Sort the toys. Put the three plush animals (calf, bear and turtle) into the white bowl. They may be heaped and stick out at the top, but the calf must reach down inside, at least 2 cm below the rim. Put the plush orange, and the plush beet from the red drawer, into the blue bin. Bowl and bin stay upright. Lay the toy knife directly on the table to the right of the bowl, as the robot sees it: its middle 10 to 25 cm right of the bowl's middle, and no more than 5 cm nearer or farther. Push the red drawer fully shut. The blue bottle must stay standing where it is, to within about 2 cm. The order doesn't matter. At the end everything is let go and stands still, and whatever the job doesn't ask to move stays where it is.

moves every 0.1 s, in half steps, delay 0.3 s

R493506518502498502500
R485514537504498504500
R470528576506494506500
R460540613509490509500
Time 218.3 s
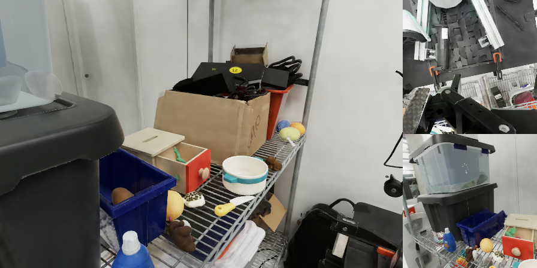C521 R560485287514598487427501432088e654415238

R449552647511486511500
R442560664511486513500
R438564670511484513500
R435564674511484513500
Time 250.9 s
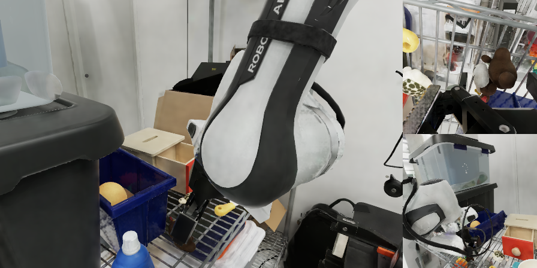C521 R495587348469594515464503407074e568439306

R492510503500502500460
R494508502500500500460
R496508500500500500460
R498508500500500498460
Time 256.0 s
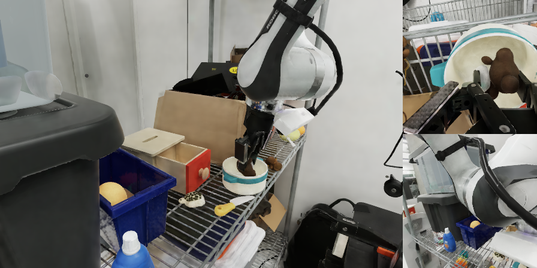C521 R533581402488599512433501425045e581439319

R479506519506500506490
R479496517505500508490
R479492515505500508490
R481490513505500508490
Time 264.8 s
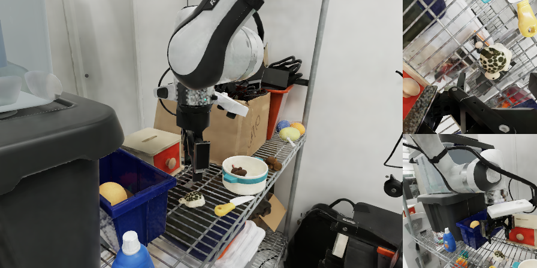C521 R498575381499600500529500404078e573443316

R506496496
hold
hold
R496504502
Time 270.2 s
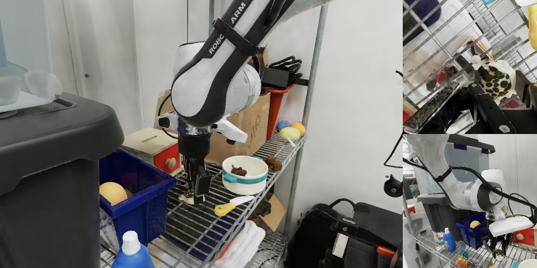C521 R499588380502600500532499405044e570451319

R607434542503498512490
R628456557503496514490
R634466566507496517490
R629466568507494519490
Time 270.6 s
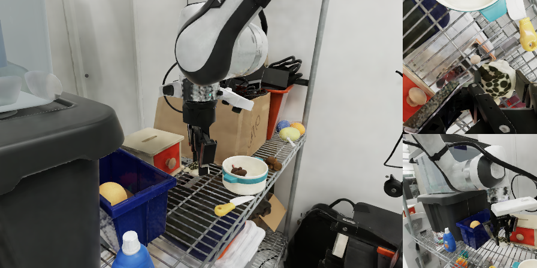C521 R504573385502600501530501405044e576442317

R608466556507494519490
R589464547507494519490
R556478530507494519490
R531494518507494517490
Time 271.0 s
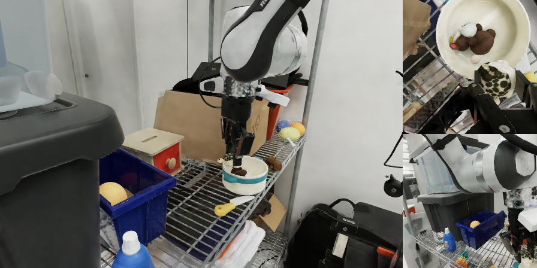C521 R526573397500600503529503404044e585438321

R506510504505496514490
R488522499505496512490
R478524500505496512490
R478524504505496512490
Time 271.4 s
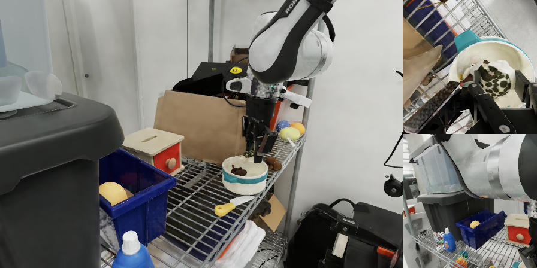C521 R538575404497600504530505405044e591437324

R477512508505496510490
R477502512505496510490
R477488514505496510490
R477482516505496510490
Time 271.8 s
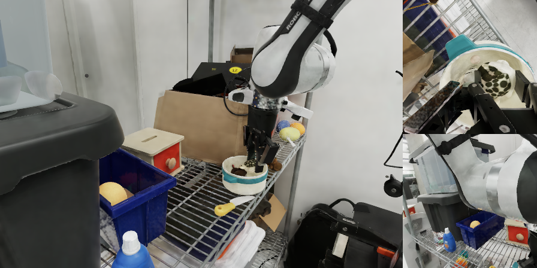C521 R539581402496600504530505405044e591440326

R479482515505496510490
R479482515505496510490
R479482515505496510490
R479482515505496510490
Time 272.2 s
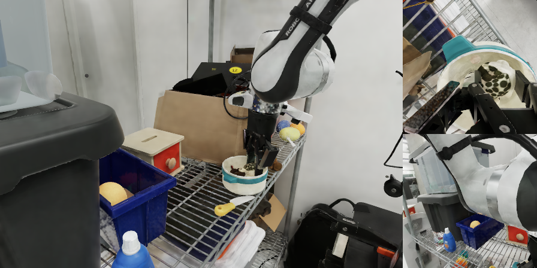C521 R539583402496600504530505405043e591441327

R481484511503496508490
R487486507504498506490
R494490504
R500492502
R502494498
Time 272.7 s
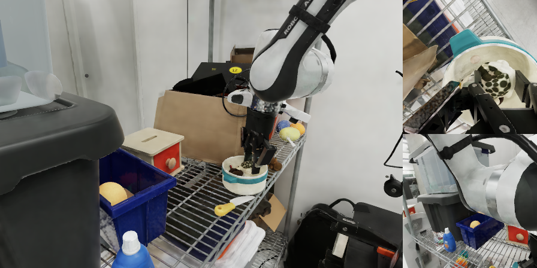C521 R537582403493600506531508405043e591441327

R504496496
R502496496
R502496496
R502496496
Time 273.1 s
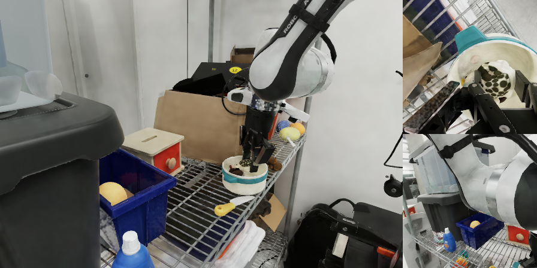C521 R536581404491599507531509405043e591441327

R502496496
R502496496
R502498494
R502498494
R502500494
R502500496
hold
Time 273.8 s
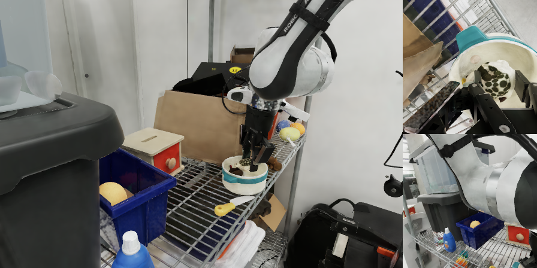C521 R536581404491599507531509405043e591441327

hold
hold
hold
R500500500500500500516
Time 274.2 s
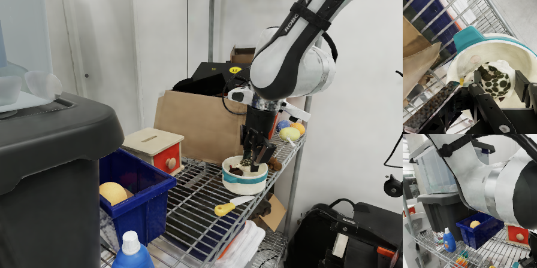C521 R536581404491599507531509405043e591440327

R500500500500500500516
R500500500500500500516
R500500500500500500511
hold
hold
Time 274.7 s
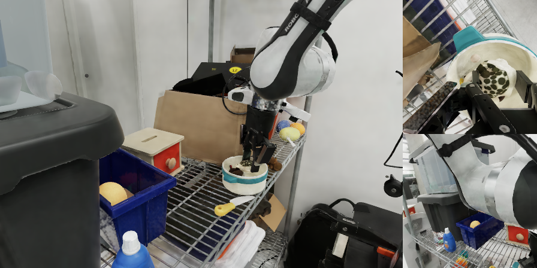C521 R536581404491599507531509405052e591440327

hold
hold
hold
hold
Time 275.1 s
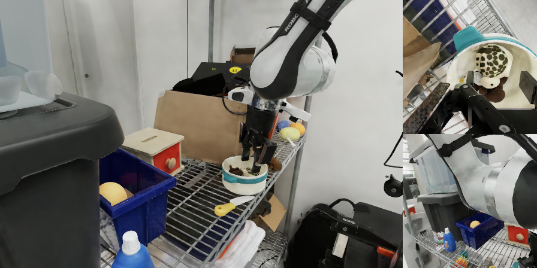C521 R536581404491599507531509405059e591440327

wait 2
R500480500
R500460500
R504438502
R512422503
R524434508494512500507
R531452512492524501507
R550480530488542503505
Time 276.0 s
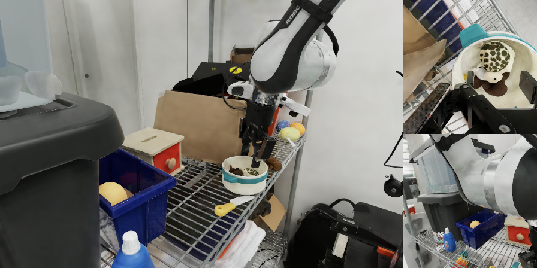C521 R535576405491599508531511406059e592438325

R567502545485558507500
R582516564485570507500
R590522581485578509500
R582526586485578509500
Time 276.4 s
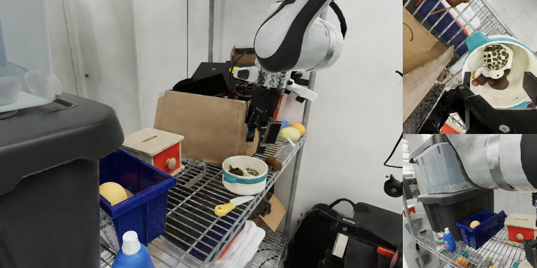C521 R540568408490599507520509402066e595434323

R574532586485574509500
R557532576485564507500
R545532567488554505500
R528528554490542503500
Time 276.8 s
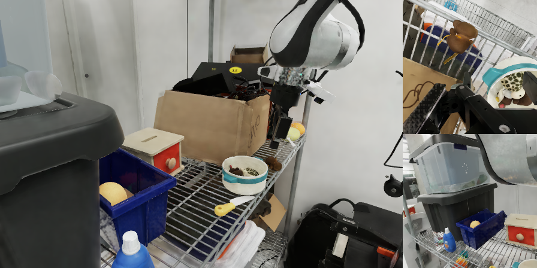C521 R554569417487599505483503401066e600435326

R517524543492532503500
R506520530494520502500
R498516524496512500500
R497514518496508500500
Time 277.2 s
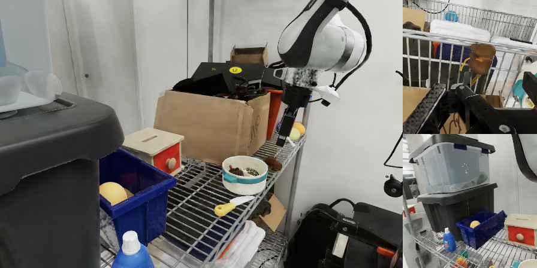C521 R562571424485599504459497409066e602439330

R497514516496506500500
R497514516
R497514514
R499514516
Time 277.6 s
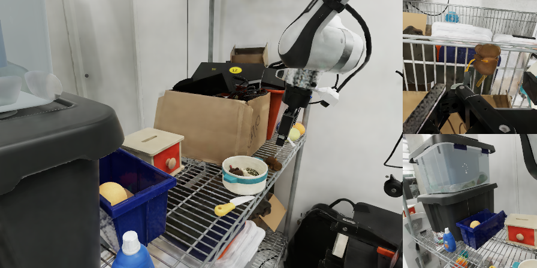C521 R563572426484599504454496411066e602440331

R499510514
R499506510
R498500504
hold
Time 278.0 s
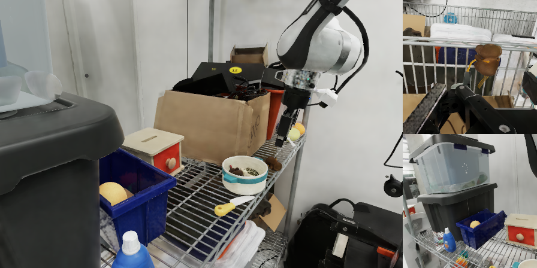C521 R563573427484599503453495412066e602442332

R498496498
R500496496
R502496496
R504496496
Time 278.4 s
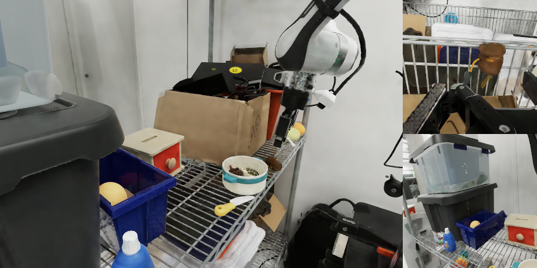C521 R562574428484599503452495412066e601443333

R504496496
R502496496
R500496494
R500496494
R498516496
R494534496500498498500
R490558497
R486578501
R485586507502496498500
R485588519
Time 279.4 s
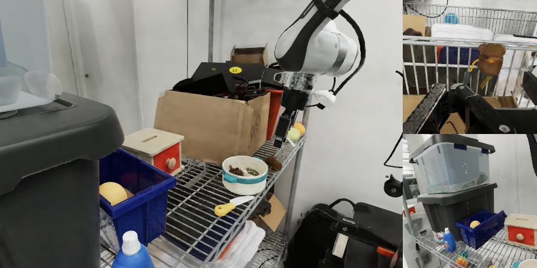C521 R562575427485599502452495412066e601444333

R486578525506498498500
R486568529508498499500
R488552529508498499500
R490542527508498499500
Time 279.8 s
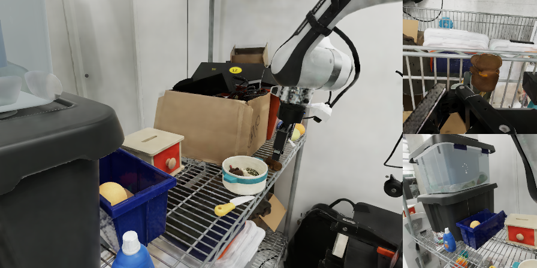C521 R561585424486599499453493412066e599449335

R494530526508498499460
R496522526508498499460
R496516524508498499460
R498514522506498498460
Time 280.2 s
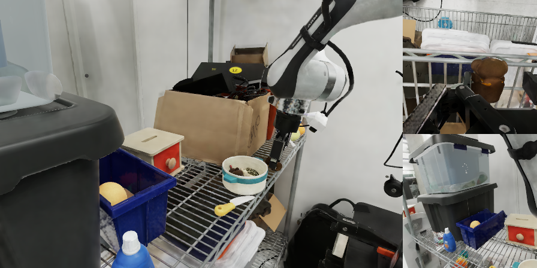C521 R560591425486599499453493412064e598454337

R498514522506498498460
R499516520506498498464
R499516516506498498464
R499514512504498498464
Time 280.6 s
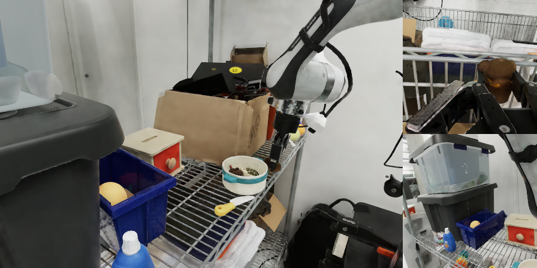C521 R559591426486599500453493412036e598455337

R502510506
R502506504
R502508500
R502508498
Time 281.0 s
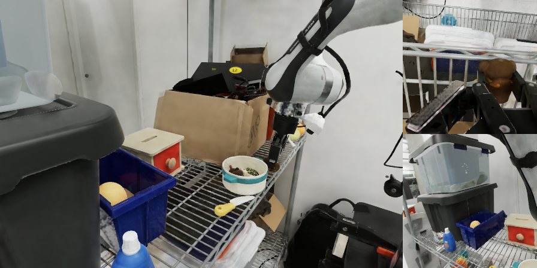C521 R559592428486599502454495411036e598456338

R502506498
R502506498
R502506498
R502506498
R502506498
R502506498
R502506498
R502506498
R502506498
R502506498
R502506498
R502506498
R502508498
R504488498
R506468496
R508426497
R510386495
R509354487
R510340473
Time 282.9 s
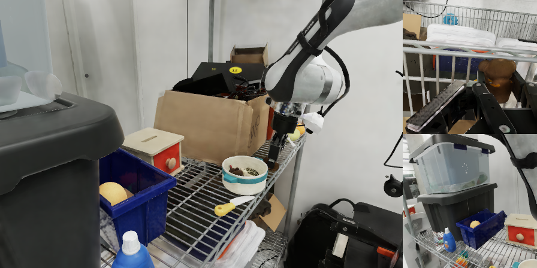C521 R559592429486599503455496411036e598456338

R506358450492502499490
R501382436492504497490
R482416410490514495490
R464438393490522495490
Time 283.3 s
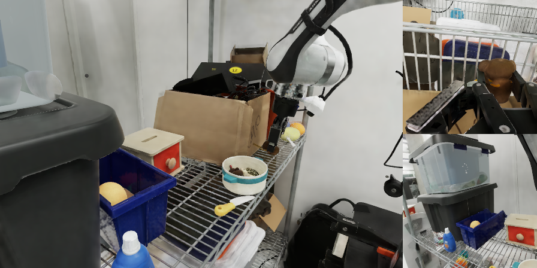C521 R559578433486599506454499411036e598449335

R439456367490530493490
R424464352490536493490
R422468354494538494490
R430468361494536494490
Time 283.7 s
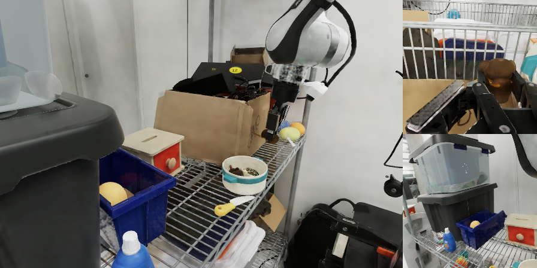C521 R554568427487599505448498415036e597441329

R452476384496532496490
R473484406496528496490
R493504431498520498490
R502520446498512498490
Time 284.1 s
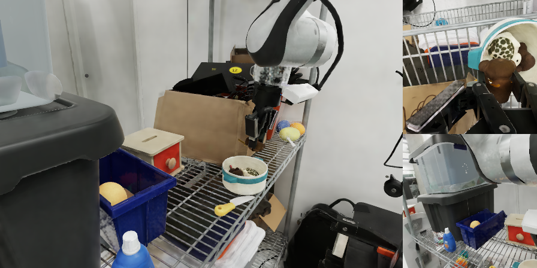C521 R539568410491599505434497425035e589435322

R509532461498506500490
R512540473
R509540481
R507536484
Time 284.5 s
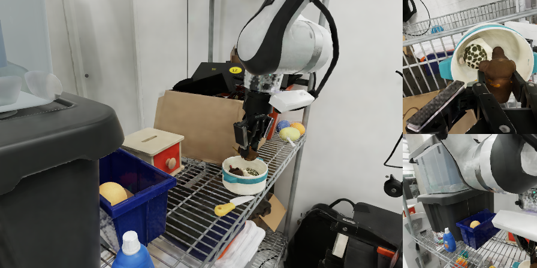C521 R534571402493600505427498431035e585434318

R503522486
R499512488
R497498490
R497490492
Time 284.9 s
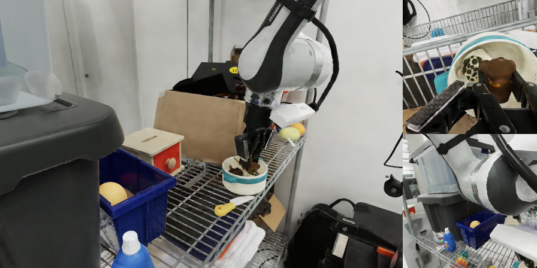C521 R535579400494600505427499431035e583438320

R495486490
R495484490
R497486490
R497486490
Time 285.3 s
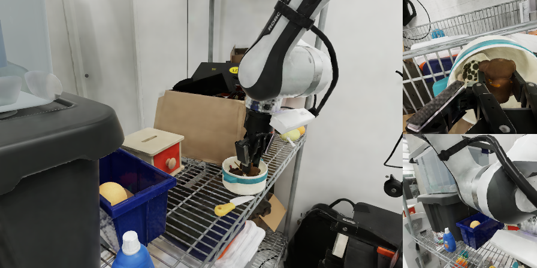C521 R536581400494600506427499432035e583439321

R497486488
R497486490
R499486490
R503488490
R505492490
R507496488
R507498488
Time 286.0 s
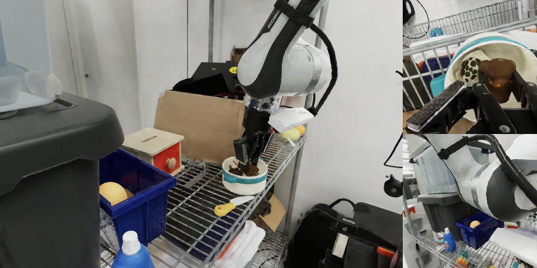C521 R534580400493600506427499432035e583439321

R505500490
R502500494
hold
hold
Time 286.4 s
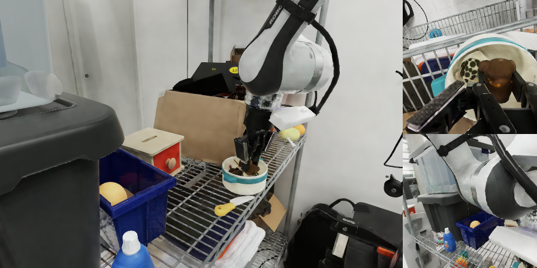C521 R535579399492600505426497433035e584438320

hold
hold
R500500502500500500518
R500500502500500500518
R500500502500500500518
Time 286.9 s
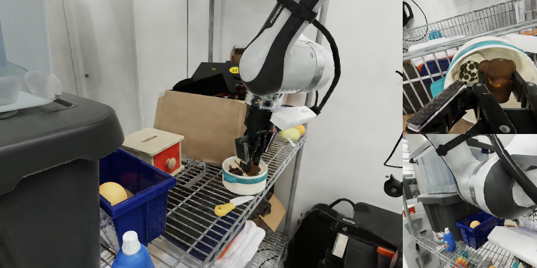C521 R535579399493600504426497433035e584437320

R500500502500500500513
hold
hold
hold
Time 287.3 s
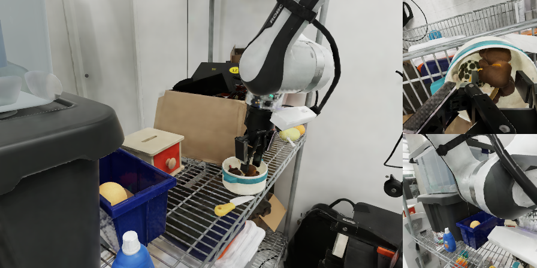C521 R535579399492600504426497433051e584437320

hold
hold
hold
hold
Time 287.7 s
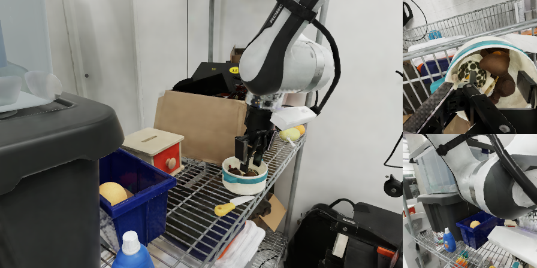C521 R535579399492600504426497433053e584437320

hold
R500480502
R500458502
R496440498500498498500
R495430492500496498500
R491444481502478496500
R490464473502460496500
R487488459503440492500
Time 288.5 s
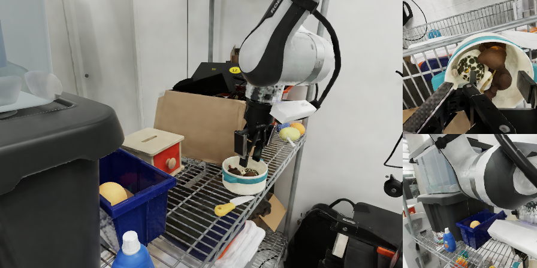C521 R534574399492600503426496433053e585435319

R480506448503426492500
R474514442505418492500
R470514442505414492500
R472514444505412492500
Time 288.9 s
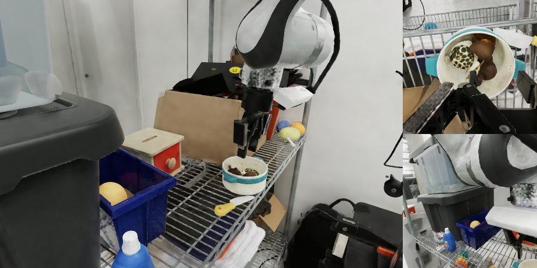C521 R531568396492600502441497419053e586431316

R472512446504410494500
R472512446504410494500
R472512446502412494500
R470512448502412494500
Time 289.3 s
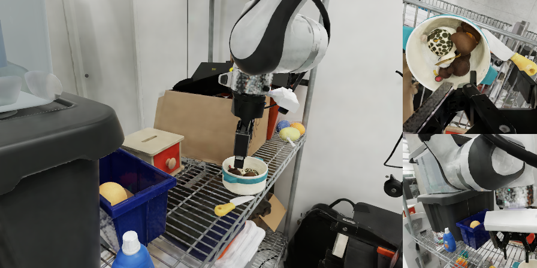C521 R525570387495600500480499402053e585431315

R470512450504414494500
R471512456504422496500
R477514460504430496500
R484514473502448496500
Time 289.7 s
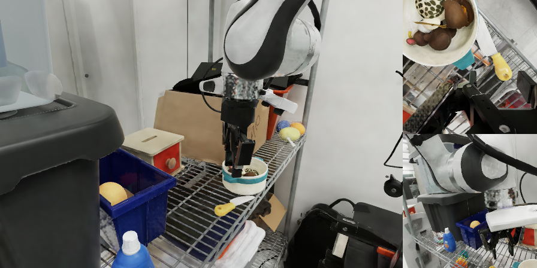C521 R520571379497600499524499403053e585431315

R489512481502460498500
R495512492502476498500
R498510498502486500500
R500512500502492500500
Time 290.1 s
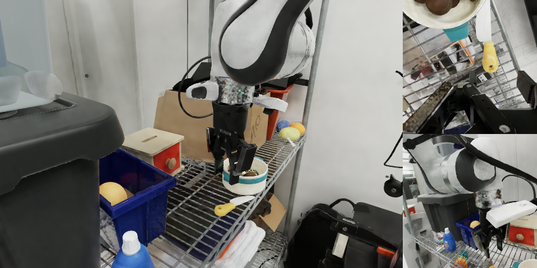C521 R516572373500600499554499416053e584431314

R500510502
R498510502
R498510500
R496510500
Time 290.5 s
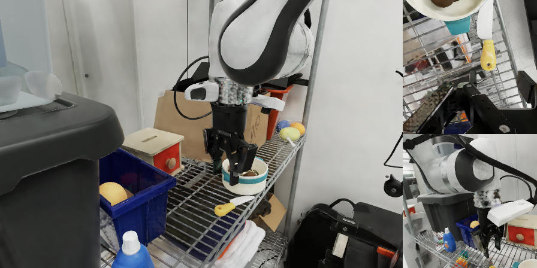C521 R516572372500600499560499420053e584431314

R496510500
R496508502
R494504504
R494502506
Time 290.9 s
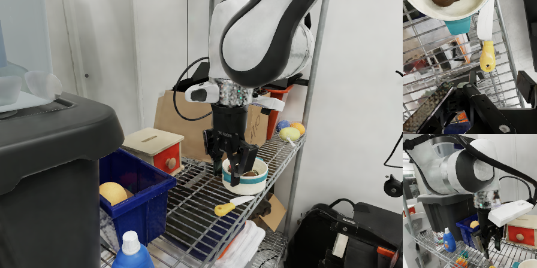C521 R516573372501600499562499421053e585431315

R494500506
R496500504
R496500502
hold
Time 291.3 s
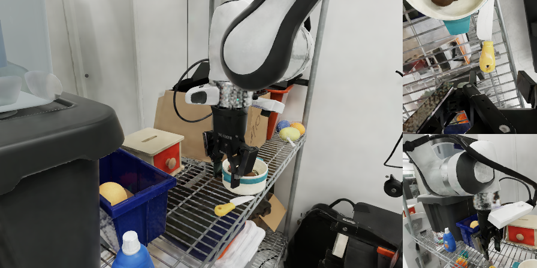C521 R516573372500600499562499421053e585432315

hold
hold
R500518500
R500538500
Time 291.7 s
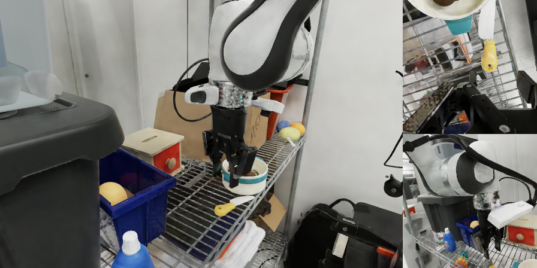C521 R516573372500600500561500421053e585432316

R500560500
R500576502
R500578506
R499576510
R499564514
R497554514
